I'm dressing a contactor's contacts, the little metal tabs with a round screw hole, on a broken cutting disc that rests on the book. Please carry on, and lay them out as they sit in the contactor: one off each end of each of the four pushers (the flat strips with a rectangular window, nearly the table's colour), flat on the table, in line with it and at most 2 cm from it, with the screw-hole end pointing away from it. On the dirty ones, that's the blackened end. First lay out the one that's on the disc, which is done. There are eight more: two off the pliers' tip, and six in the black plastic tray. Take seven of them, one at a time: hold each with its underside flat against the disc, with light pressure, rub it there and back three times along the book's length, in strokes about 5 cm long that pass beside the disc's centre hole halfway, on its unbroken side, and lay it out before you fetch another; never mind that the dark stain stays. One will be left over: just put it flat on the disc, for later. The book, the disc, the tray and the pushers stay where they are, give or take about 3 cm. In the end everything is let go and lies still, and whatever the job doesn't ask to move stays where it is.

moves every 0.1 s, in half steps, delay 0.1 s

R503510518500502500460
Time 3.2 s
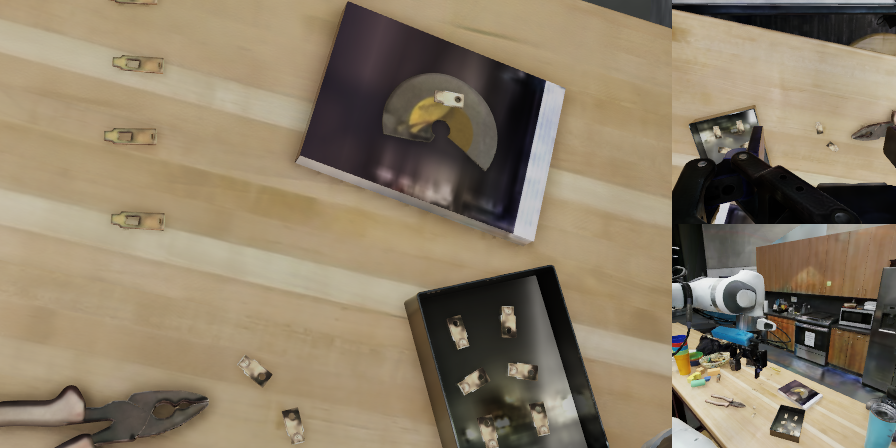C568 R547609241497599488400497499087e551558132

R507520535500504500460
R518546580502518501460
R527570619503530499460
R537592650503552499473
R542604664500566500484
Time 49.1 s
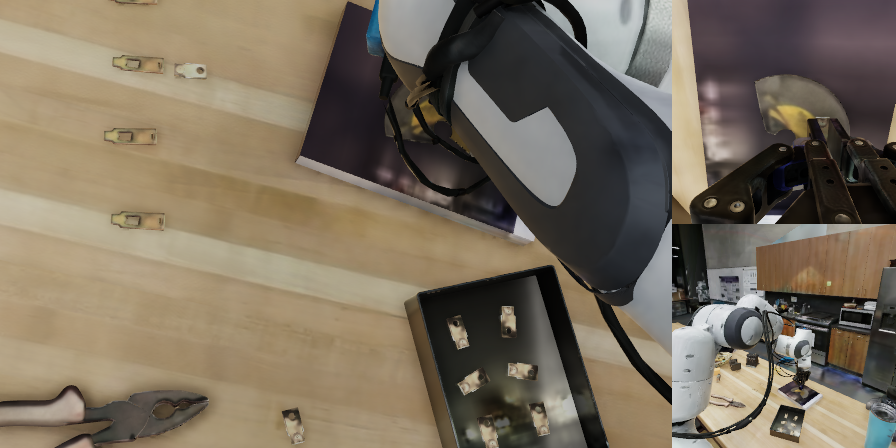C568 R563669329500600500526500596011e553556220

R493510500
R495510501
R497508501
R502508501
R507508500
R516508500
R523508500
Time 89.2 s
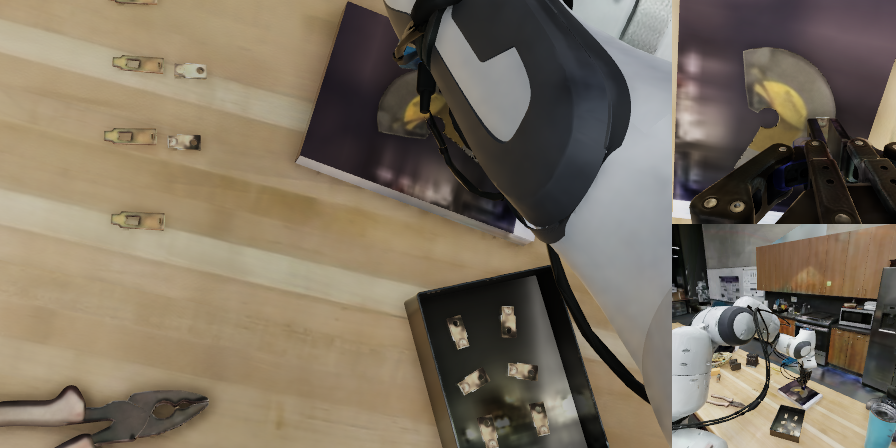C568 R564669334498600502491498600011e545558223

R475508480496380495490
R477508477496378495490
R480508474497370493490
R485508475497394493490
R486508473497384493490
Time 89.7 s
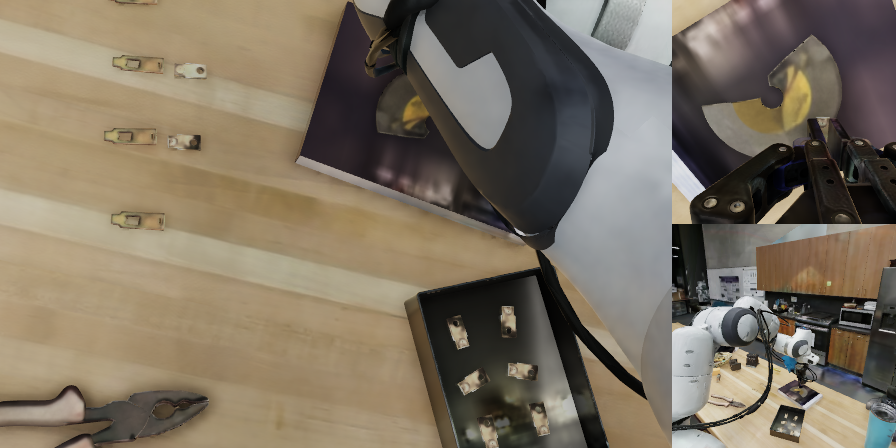C568 R559669334497600501424497565011e546558223

R490508473497384493490
R490508473497376493490
R502508473497460493490
R514508473497544493490
R524508472494610494490
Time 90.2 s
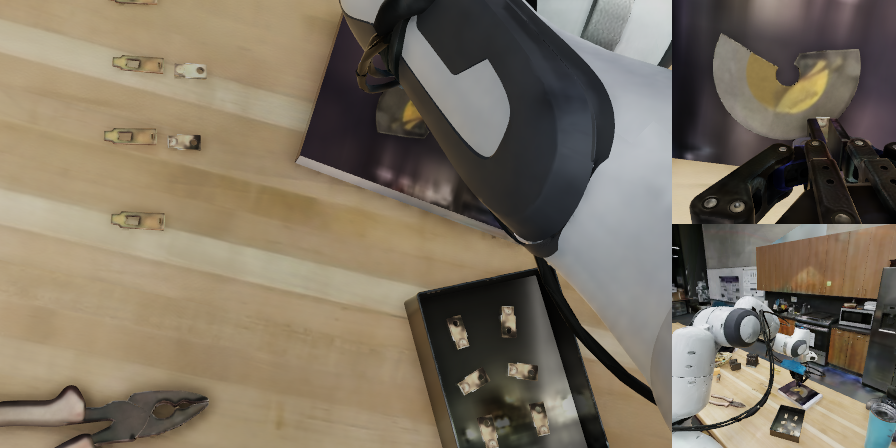C568 R556669334497600501402497519011e547558223

R531508472494642494490
R538508471494656494490
R541508471493662496490
R545508471495664497490
R548508470494666499490
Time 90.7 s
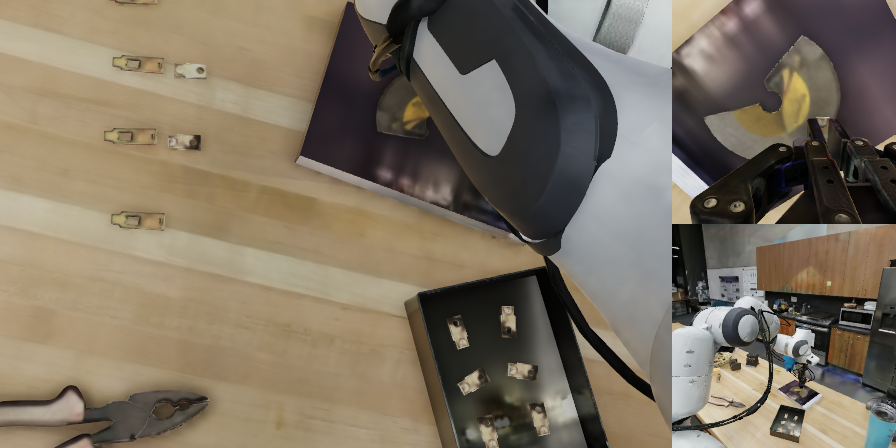C568 R561669334499600502449498586011e547558223

R552508471494666499490
R552508471495666501490
R548508470495666501490
R545508471493666500490
R536508470493650500490
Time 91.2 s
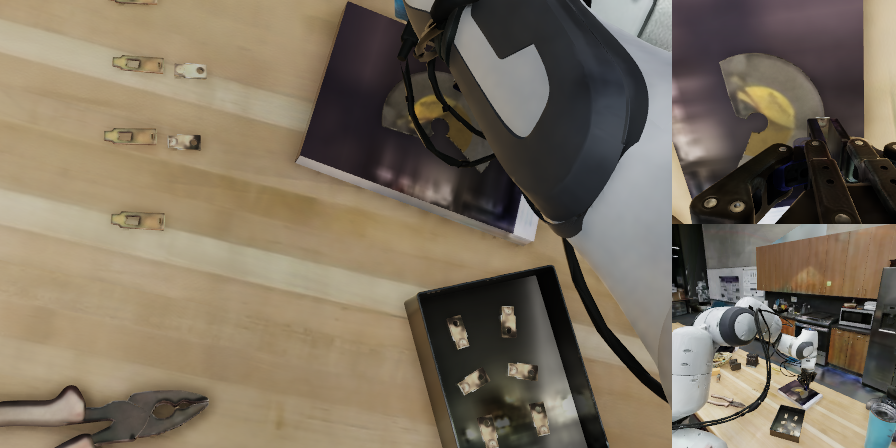C568 R570669333499600503550498586011e546558224

R526508471493636500490
R515508474493590500490
R508508475493552500490
R504508477493526500490
R503508476494514499490
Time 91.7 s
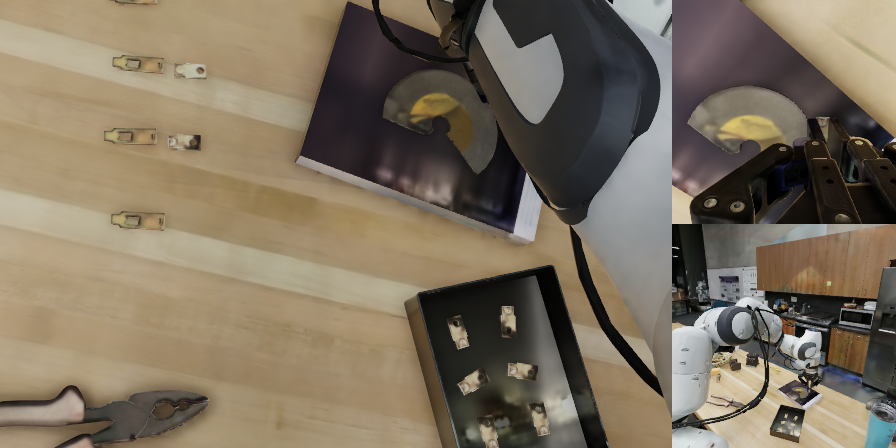C568 R574669333499600503593500538011e545559224

R502508478494510499490
R502508478494508499490
R502508478494508499490
R500508477494506499490
R499508478494504499490
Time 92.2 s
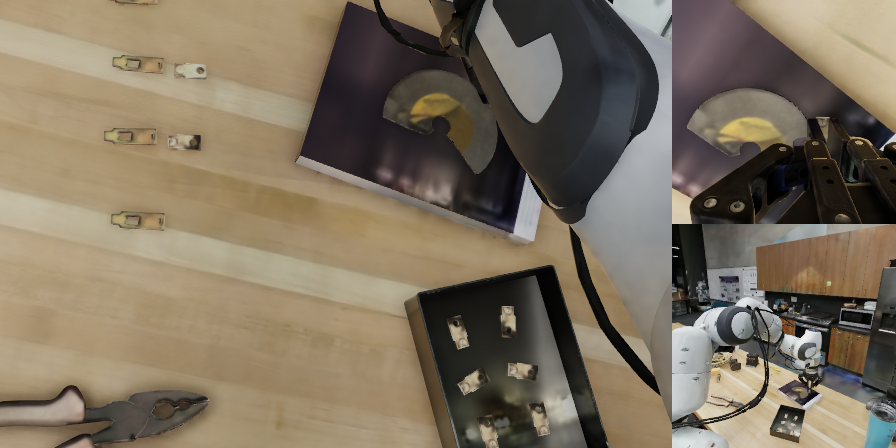C568 R574670332499600503593500536011e544559224

R499508478494504499490
R499508478494504499490
R502498480493504500490
R503488483491504499490
R501484482491504499490
R500482484494502499490
R495482476
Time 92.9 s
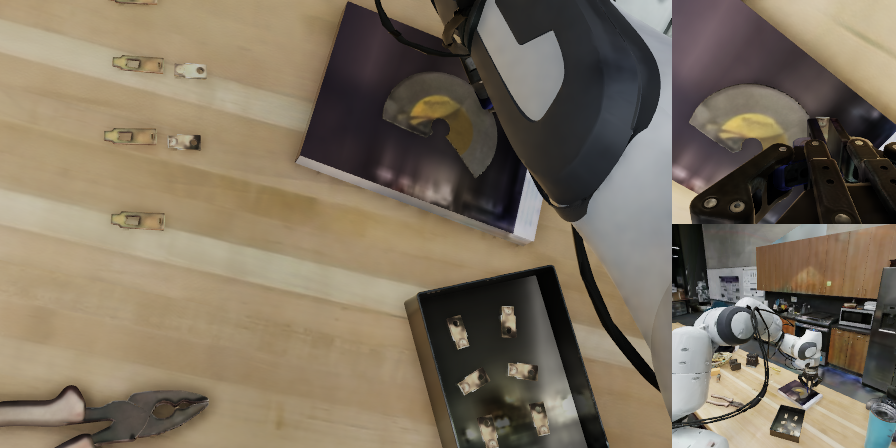C568 R574670331499600500594501535011e544559224

R492482467
R486484457
R483486446
R485490447
R489494452
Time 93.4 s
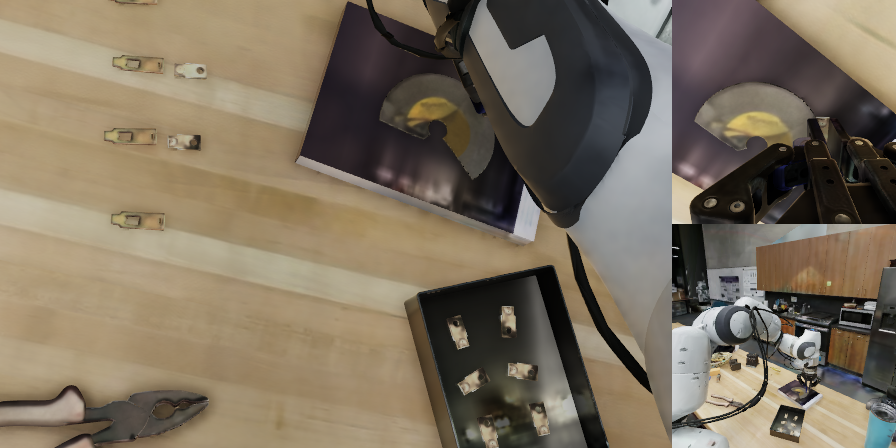C568 R572670329499600499594501535011e544558224

R496496460
R500500465
R502502466
R501504468
R501506468
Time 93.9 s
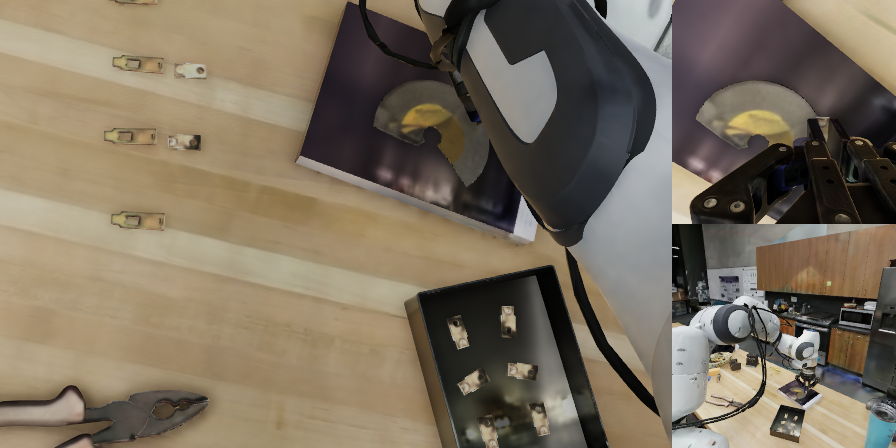C568 R571670328498600500594502534011e544557222

R501506468
R501506468
R501506468
R502506469
R501506468
R501506468
R501506468
R501506468
R501506468
R497506482500492496490
R491508495500484496490
R487508502500470496490
R486508508500458496490
R487508511499452497490
R493508512500450496490
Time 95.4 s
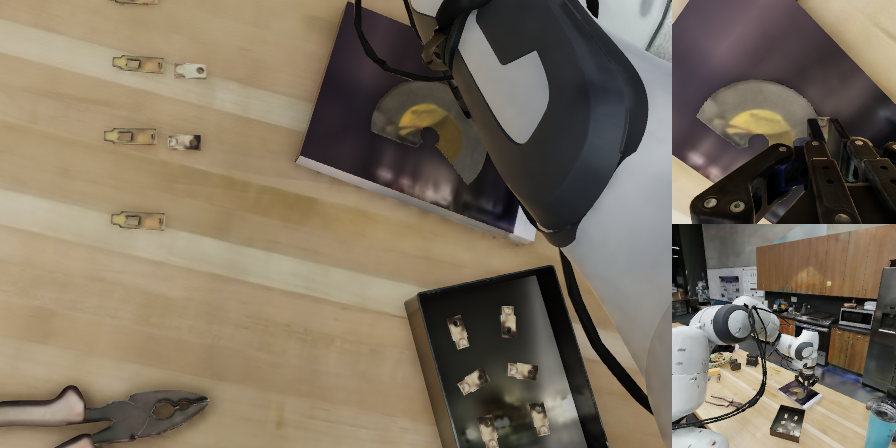C568 R569670329498600500589502546011e544557222

R499508509500460496490
R506508506499470495490
R512494500499480495490
R514480497499488495490
R514476497499490495490
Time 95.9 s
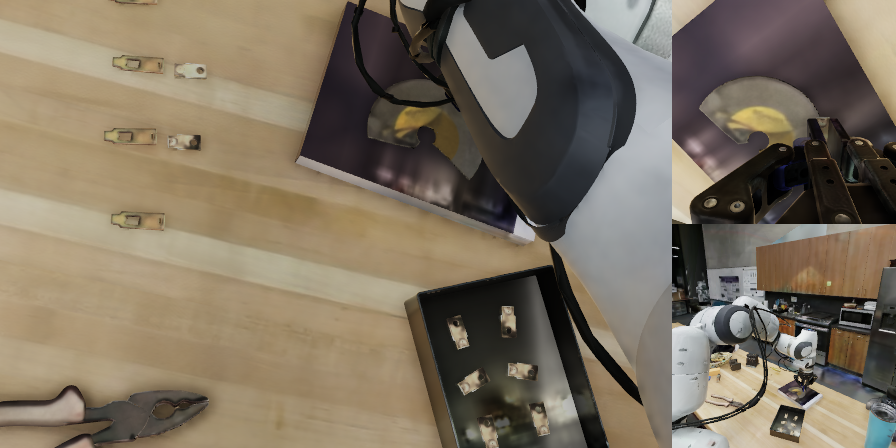C568 R568670330497600501578502562011e543558223

R514474497499488495490
R506468494499470495490
R498464492498454496490
R483462490498428496490
R471462485499408497490
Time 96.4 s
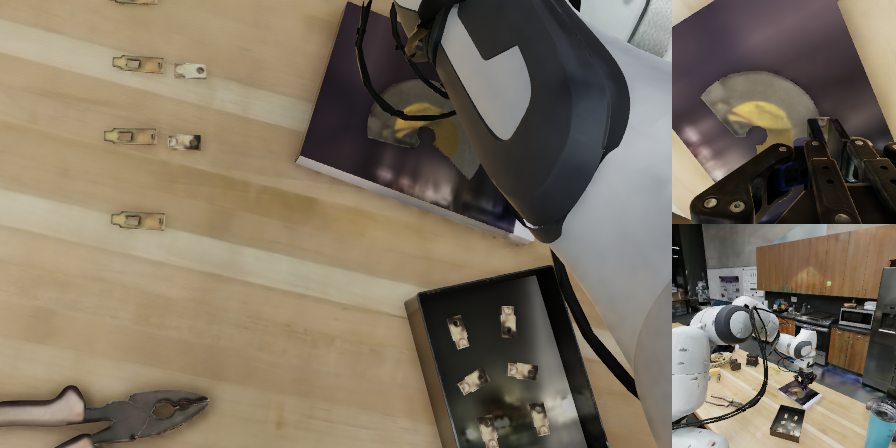C568 R567669331499600500568501574011e543558223

R468464483499386497490
R468466479501370498490
R474468477501358498490
R480470474501350498490
R488474474502348497490
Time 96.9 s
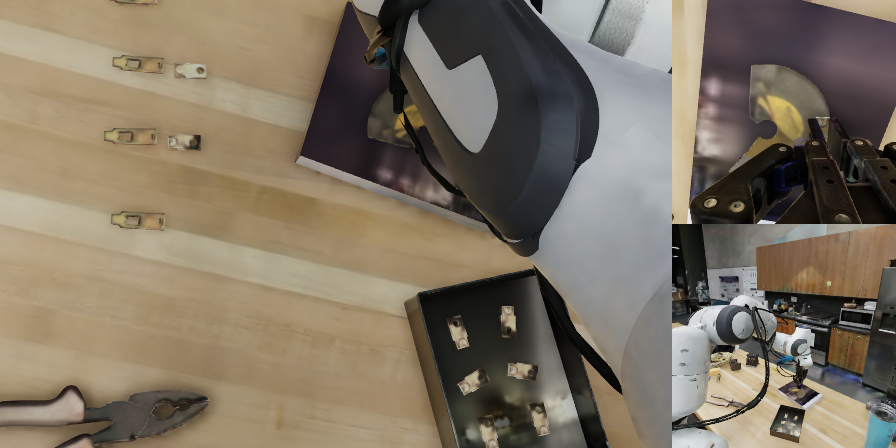C568 R559668331498600499498501600011e544557222

R491476472502348497490
R495478474504354498490
R498480476504360498490
R503480479505378496490
R505482480505392496490
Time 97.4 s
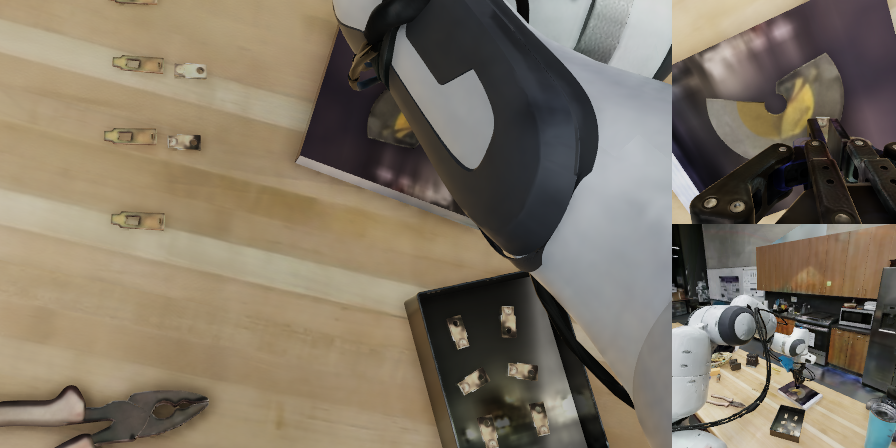C568 R556669330498600497414500552011e545557221

R507480481507418497490
R507484481505438496490
R508484482505462496490
R507486481505476496490
R507486481505486496490
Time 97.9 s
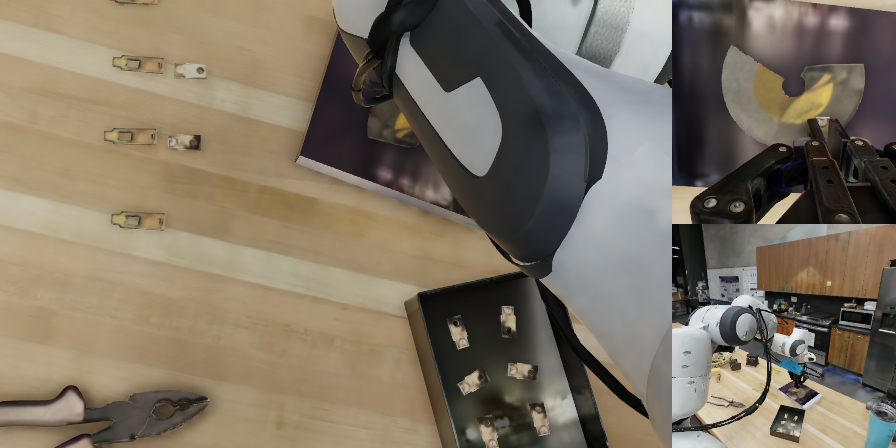C568 R556669330498600498402498517011e546557221

R507488481503492495490
R507488481503494495490
R508488479503494495490
R508488479503494495490
R508488479503494495490
R507488481
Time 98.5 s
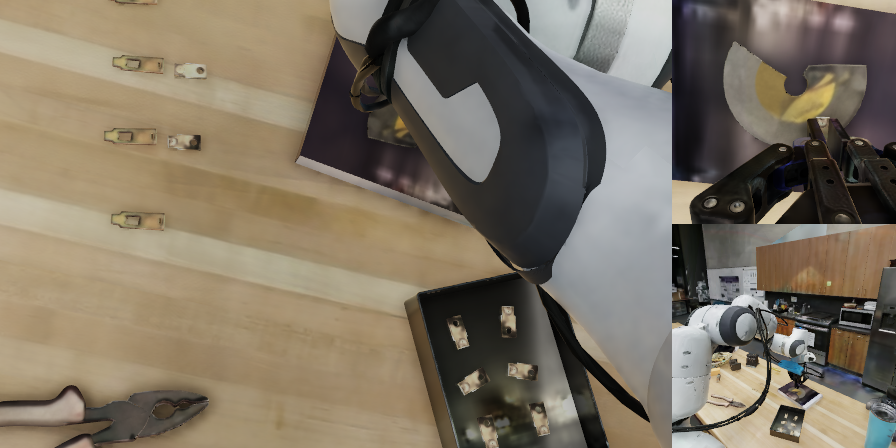C568 R556669330499600499401499515011e547556221

R507488484
R505488491
R503488499
R500492504
R499496506
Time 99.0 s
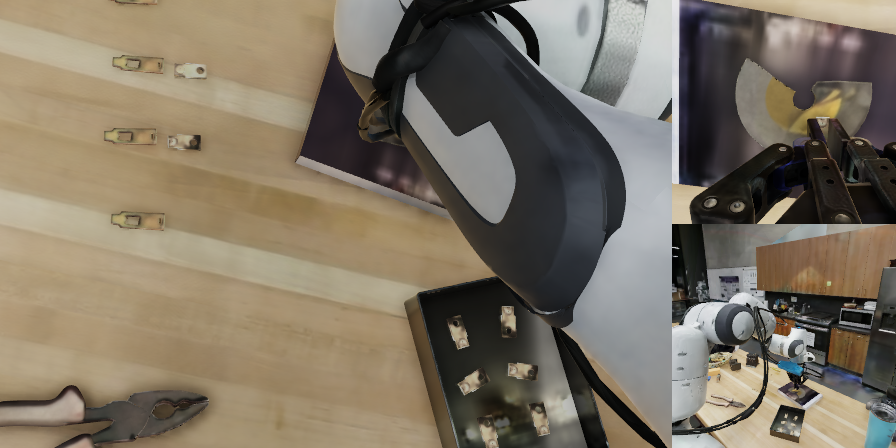C568 R557668327500600500401500513011e547554218

R499500506
R499502506
R501502505
R501502505
R501502505
R501502505
R501502505
R501502505
R501502505
R501502505
R501502505
R501502505
R500502504
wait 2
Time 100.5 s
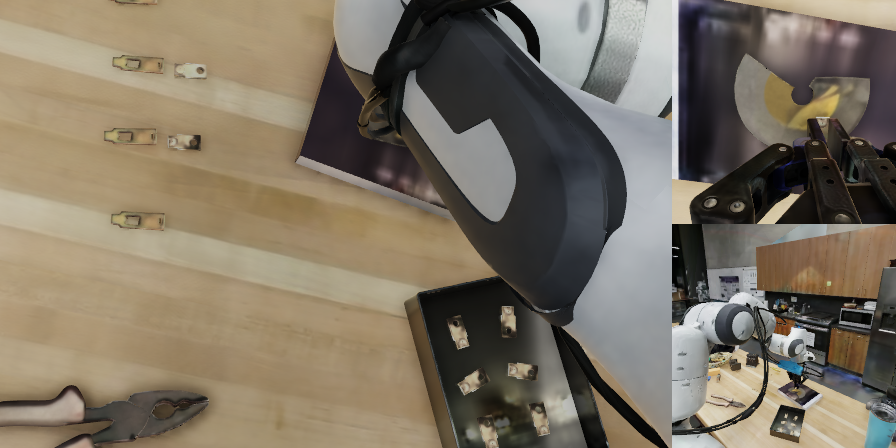C568 R557668327500600500401500513011e547554218

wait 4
R496500495
R491502492
R487504490
R484506488
R484508488
R487510487
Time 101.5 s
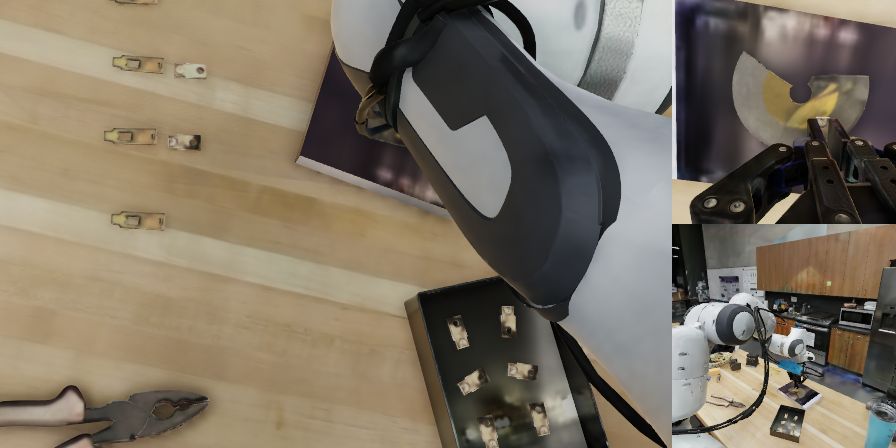C568 R557668328500600500401500514011e547555218

R488512488
R491514488
R493514489
R492514490
R492512490
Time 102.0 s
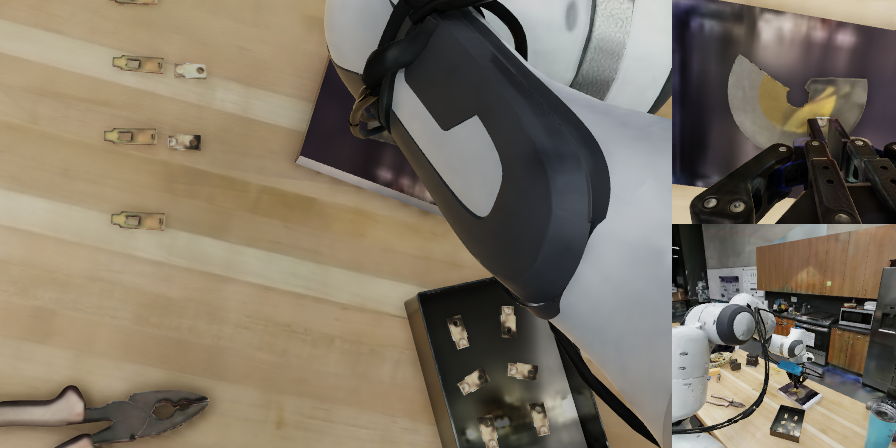C568 R556669328501600499401501514011e547555219

R492508490
R491508492
R491508492
R491508492
R492508490
R492508490
R493508489
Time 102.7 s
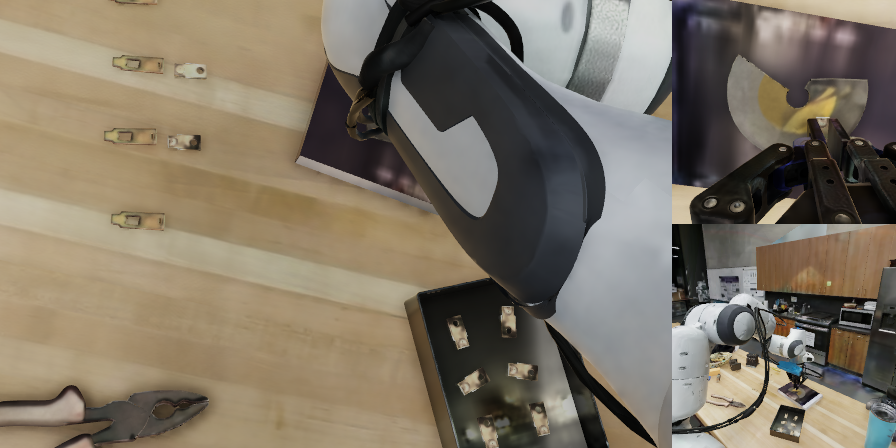C568 R556669328501600500401501513011e547555219

R494508487
R494508487
R502506485499550502490
R508506482499594502490
R510506480499590502490
R513506478499608502490
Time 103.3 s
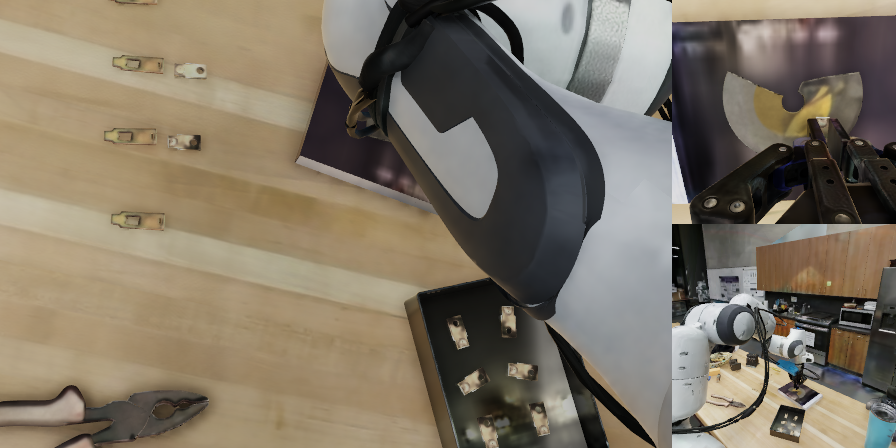C568 R556669328501600500408501538011e547555219

R516506477499622502490
R514506476499602502490
R520506475500614504490
R528506472500630504490
R536506470500648504490
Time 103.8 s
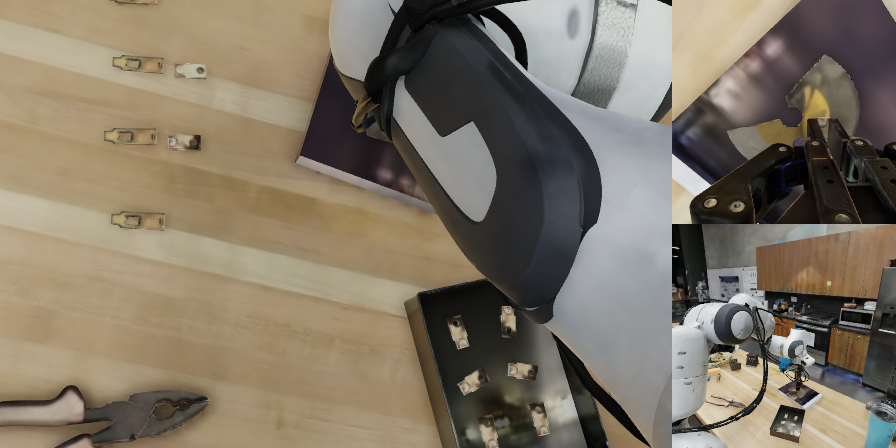C568 R559669327502600500454501589011e546555218

R530506473500612504490
R535506472499618506490
R535506472500632507490
R541506471500654507490
R540506472500658507490
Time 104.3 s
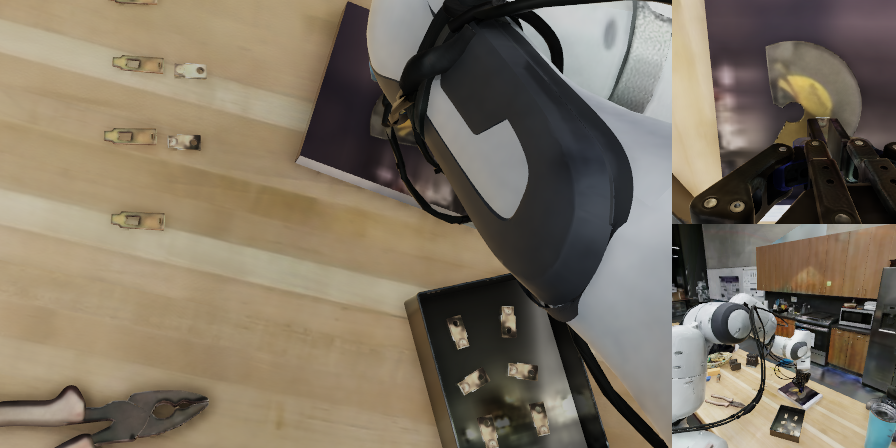C568 R566669325502600500537499593011e546555218

R526506476499616506490
R522506478499620506490
R510506483499582506490
R505506484499554506490
R498506487499524506490
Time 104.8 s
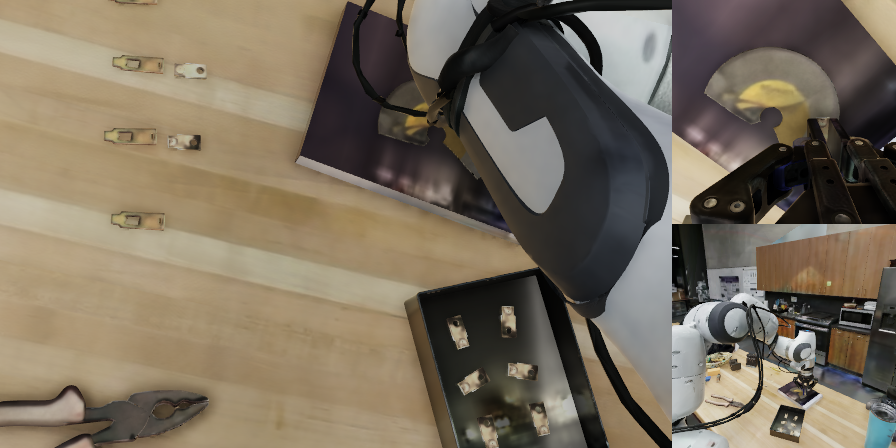C568 R572669323502600501590498543011e546554217

R497506489499510506490
R497506489499506506490
R497506489499504506490
R497506489
R496506491
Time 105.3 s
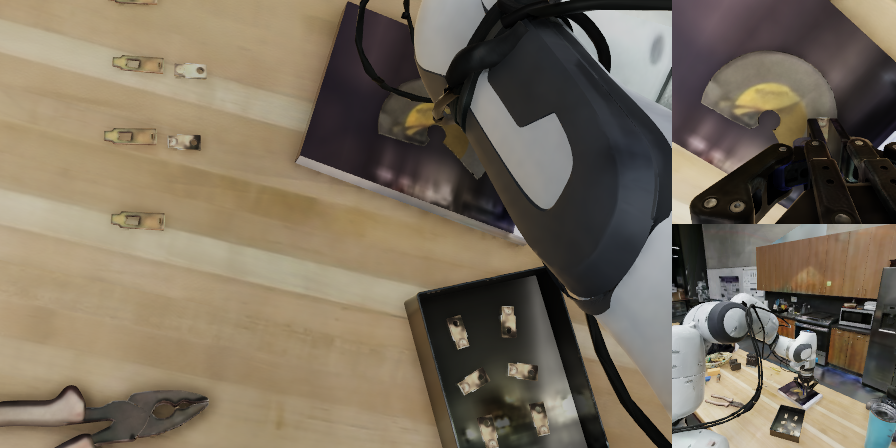C568 R572670323501600501593499536011e546554217

R496506491
R496506491
R493508500497448501490
R489510510497406501490
R489510510497406501490
R481510517497386501490
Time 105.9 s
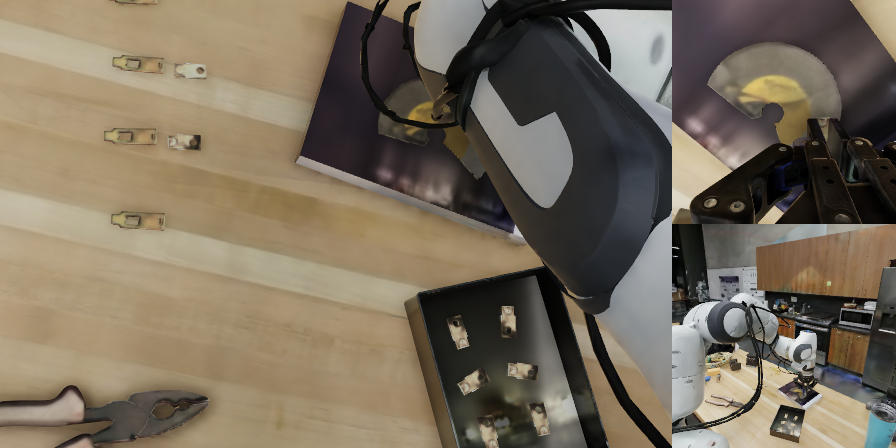C568 R571670323500600501579499561011e546554217

R474510520497366501490
R463510522498342499490
R455510525497332498490
R454510522498330496490
R466510517498374496490
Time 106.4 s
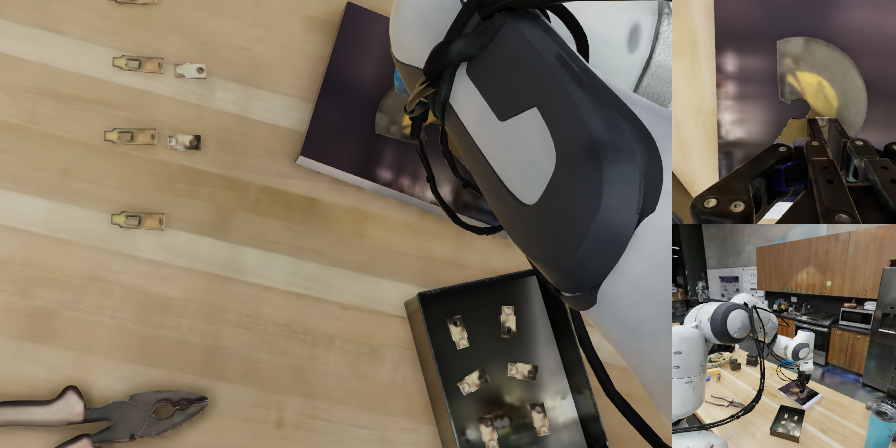C568 R565670325498600501511499599011e546555218

R469510517498372496490
R473510514499360495490
R471510513499344495490
R479510511499380497490
R480510509499376497490
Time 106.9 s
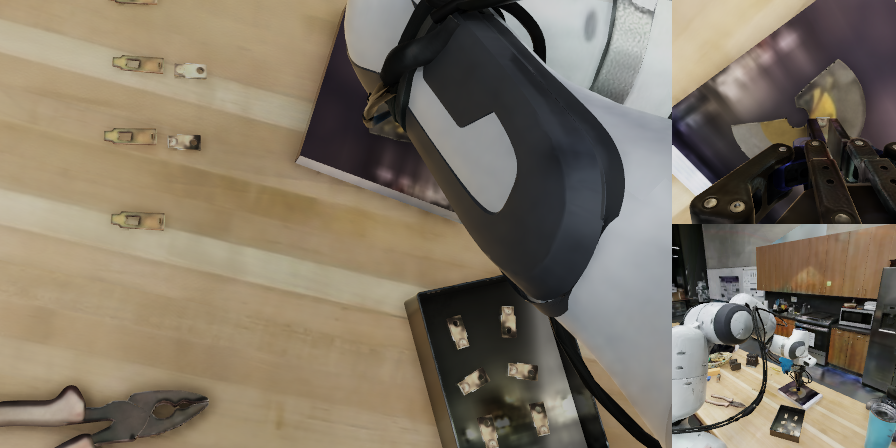C568 R558669327499600500426499567011e547555218

R482510508499368497490
R484510507499392497490
R491510507499430497490
R497510505499464497490
R500510504499480497490
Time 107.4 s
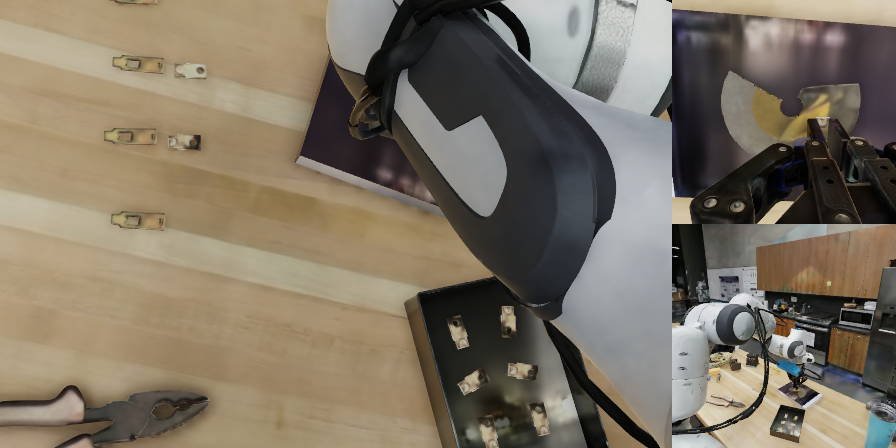C568 R555669328499600500402499520011e547555218

R501510505499488497490
R502510504499490497490
R502510504499492497490
R502510504499492497490
R502510504499492497490
R504508498499538497490
R504508498499542497490
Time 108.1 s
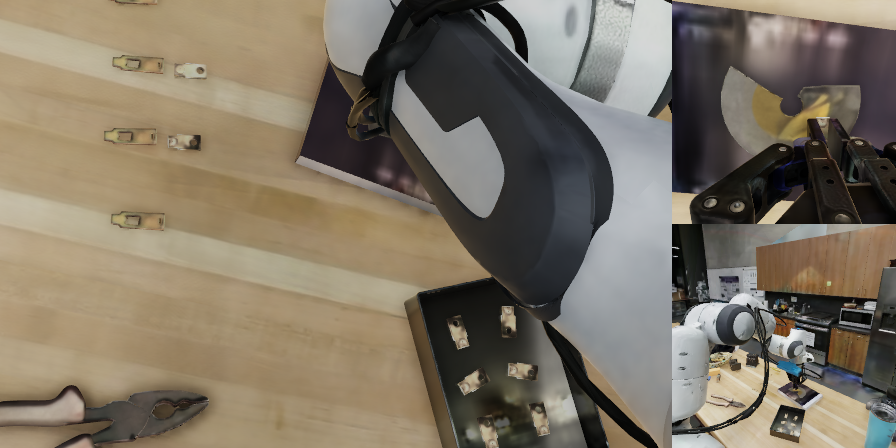C568 R555669328499600500402499519011e547555218

R506508490498580496490
R506508490498564496490
R512508488498594496490
R516508489498614496490
R516508489498596496490
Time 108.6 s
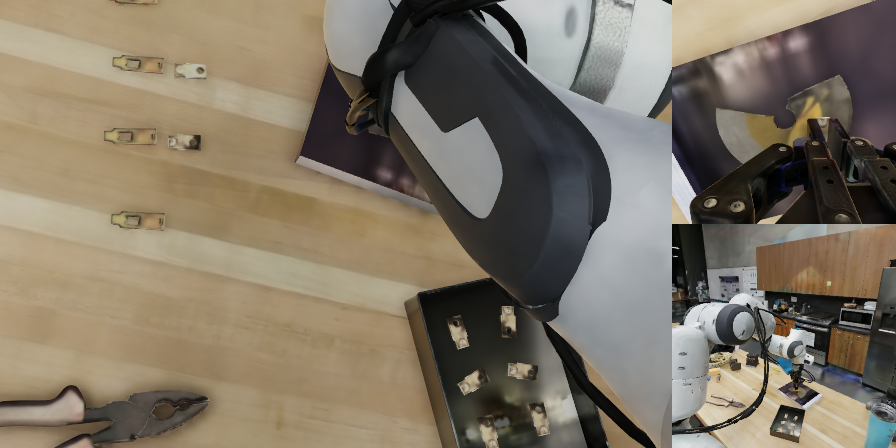C568 R556669327499600500422499562011e547555218

R522508487498610499490
R527508486498622499490
R523508488498600499490
R530508488497612501490
R536508486499628502490
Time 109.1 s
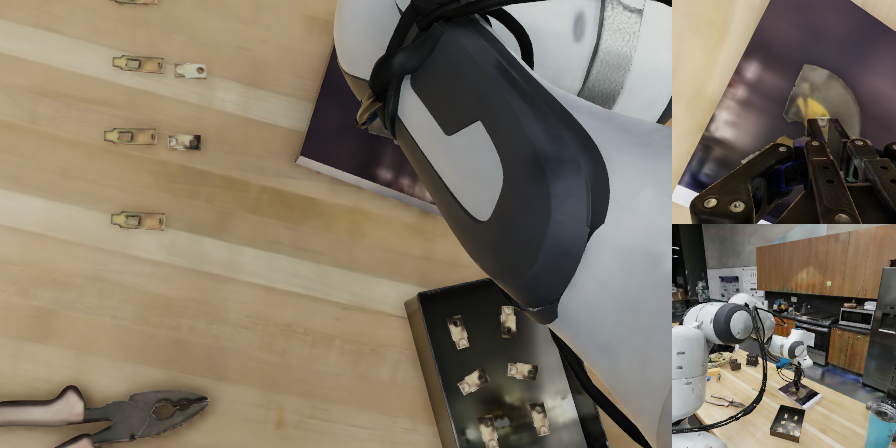C568 R559669327501600500483500599011e546555218

R543508486499650502490
R543508486499654502490
R531508491498614503490
R526508492498618503490
R525508494496630502490
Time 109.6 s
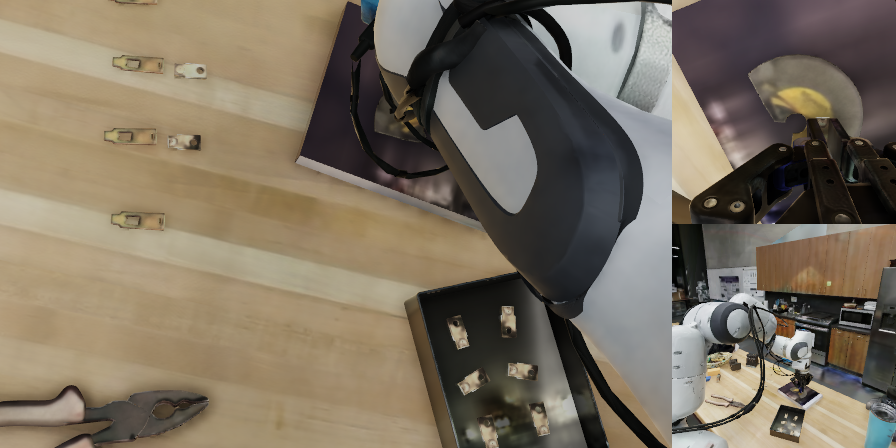C568 R566670325500600501569499572011e546554218

R518508497497602501490
R509508496497562501490
R503508499497526501490
R498508499496510502490
R498508499
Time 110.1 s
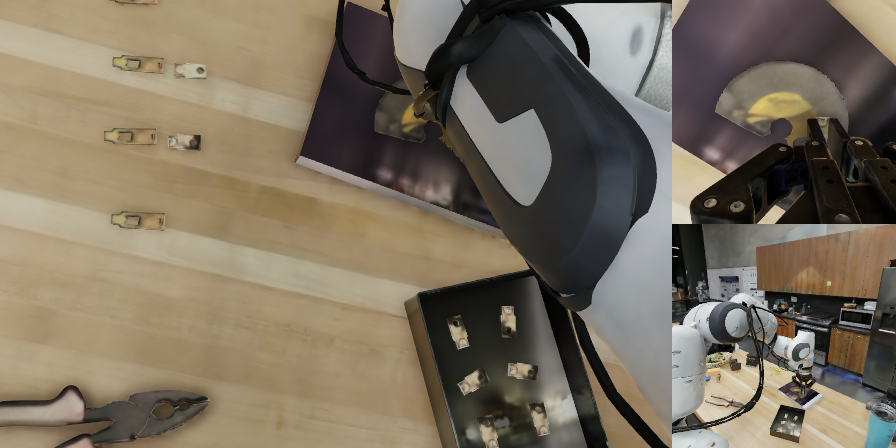C568 R568670325500600501593499536011e545555218

R498508499
R498508499
R498508499
R498506499
R496508507496450500490
R494510515496406500490
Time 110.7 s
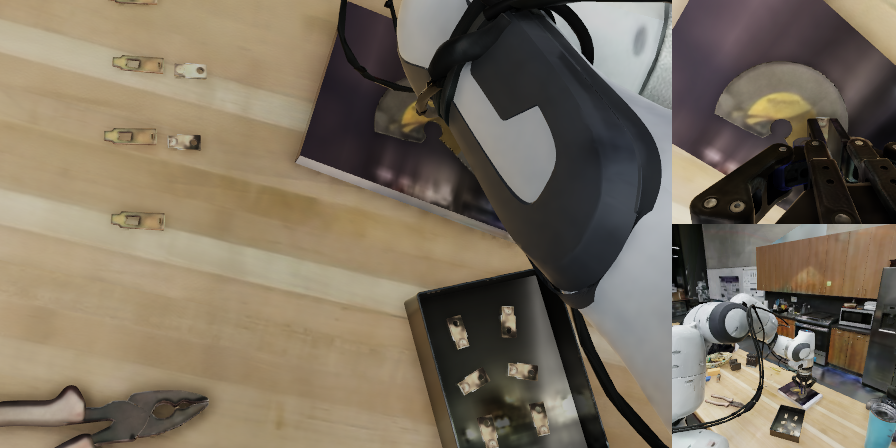C568 R568670325500600501592500539011e545555218

R494510518496406500490
R488510521497386498490
R484510523497366498490
R479510524498348496490
R485510521498382496490
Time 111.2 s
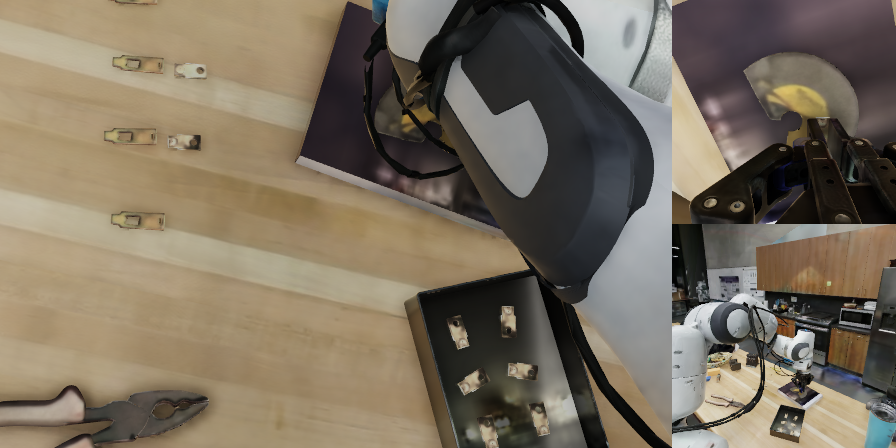C568 R565670326498600501542500591011e546555218

R482510522498376496490
R481510521499362495490
R478510522499344495490
R484510519499380495490
R485510517499374495490
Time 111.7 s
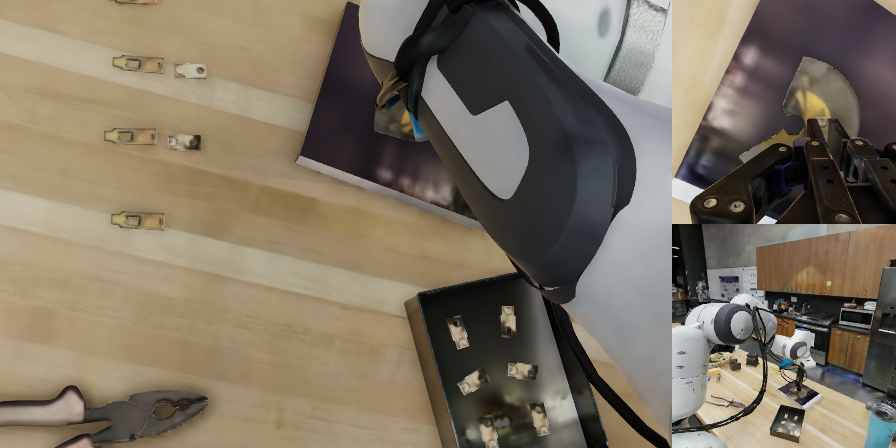C568 R560670328498600501470499595011e546555219

R486510515499366495490
R491510515499390495490
R492510514499378495490
R491510511500368496490
R494510510500390496490
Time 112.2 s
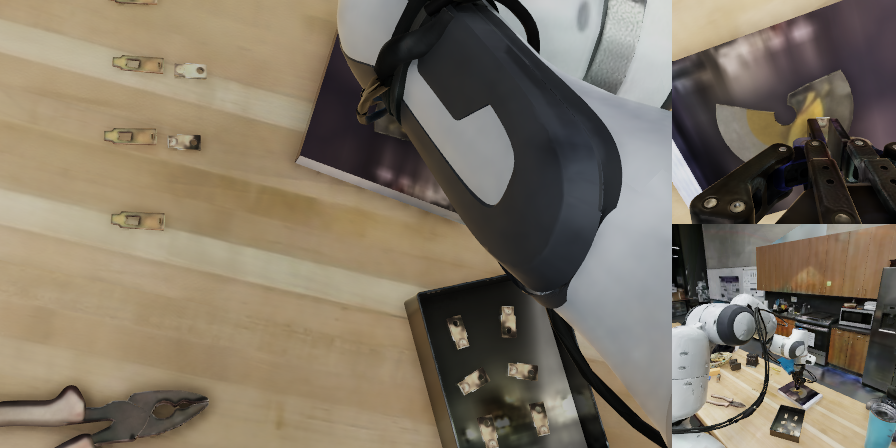C568 R557669328498600500414499551011e547555219

R499510509500428496490
R504510509499462495490
R507510509499480495490
R507510509499486497490
R507510509499488497490
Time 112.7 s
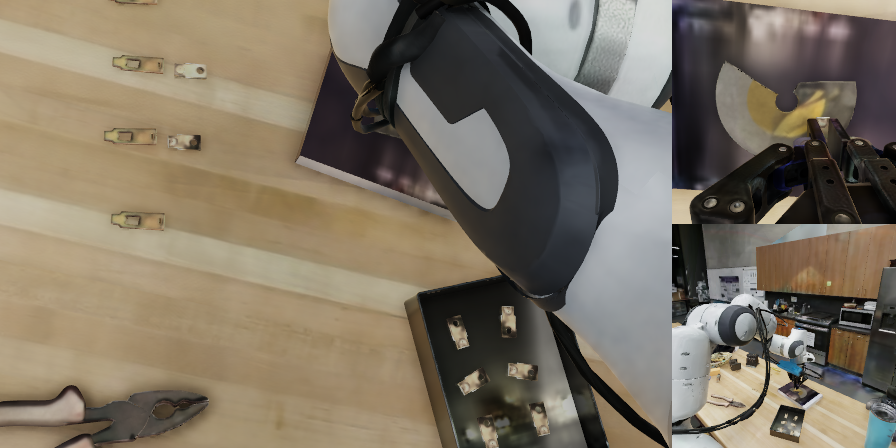C568 R556670329499600500402499518011e548555219

R507510509499490497490
R507510509499490497490
R507510509499492497490
R506508501499540497490
R508508495499582497490
R506508494498580496490
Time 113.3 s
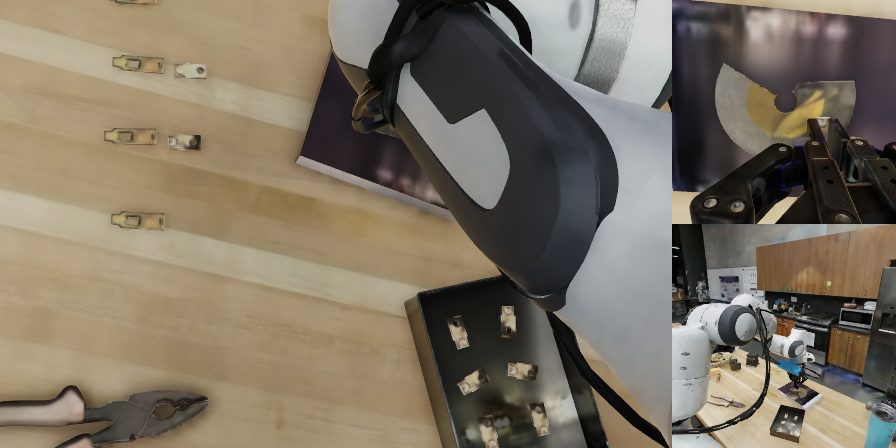C568 R556670329499600500406499533011e548555219

R512508491498600496490
R518508490498618496490
R526508488497642498490
R533508484498652499490
R541508482498658499490
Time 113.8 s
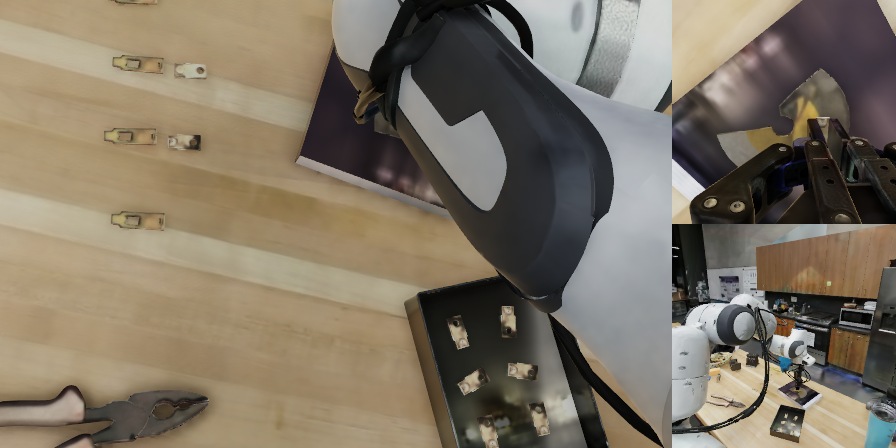C568 R558670328500600500449500586011e547555219

R548508482497660501490
R553508481497660501490
R556508480499660502490
R552508482499660502490
R548508486497660501490
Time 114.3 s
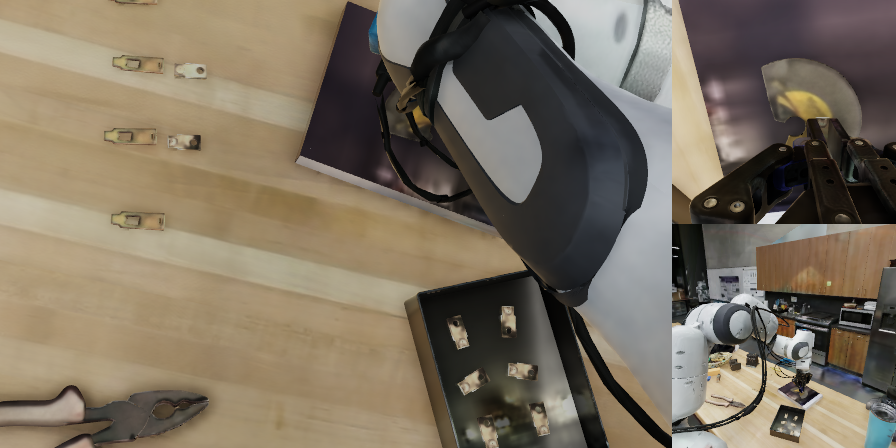C568 R567670326500600501558499581011e546555219

R531508491497610501490
R516508493497562501490
R505506496497524501490
R502506497497508501490
R500506496
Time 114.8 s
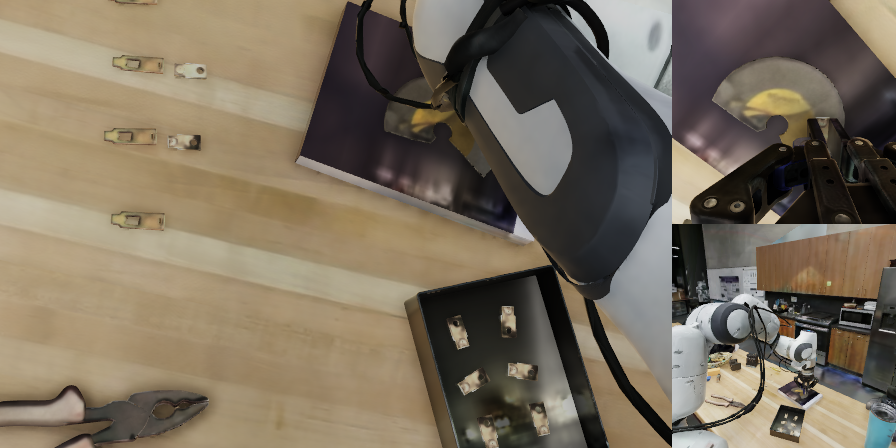C568 R571670325500600501589499546011e546555219

R499506497
R499506497
R499506497
R494510506497450501490
R489512514497406501490
R488512516497406501490
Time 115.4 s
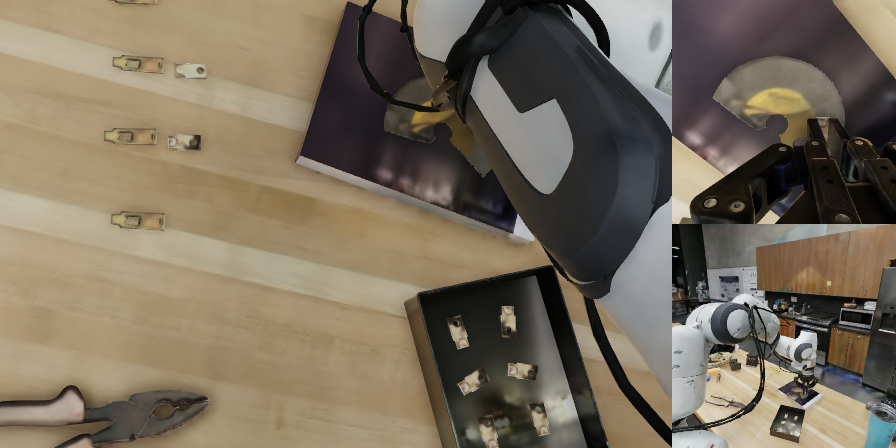C568 R571670325500600501585500553011e546555219

R481512521497384501490
R474512524498364499490
R467512525498346499490
R475512522498380496490
R473512521499374495490
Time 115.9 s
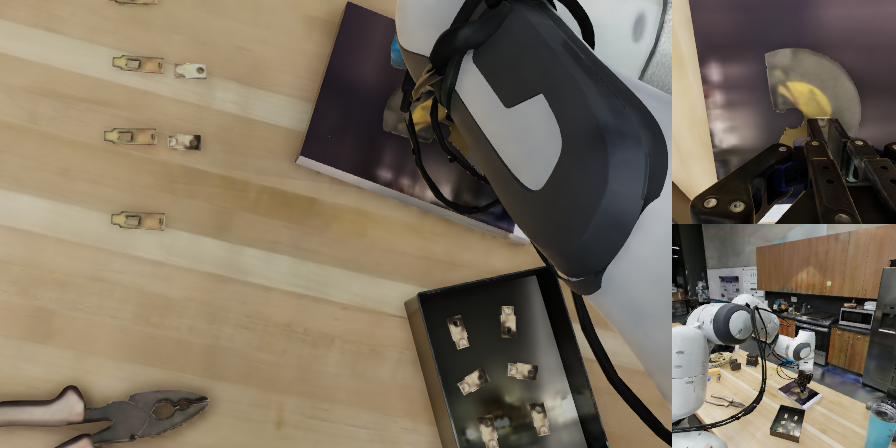C568 R566670327498600501525500597011e547555219

R473512519499360495490
R470512519499344495490
R478512517499378495490
R482512515500372496490
R483512513500364496490
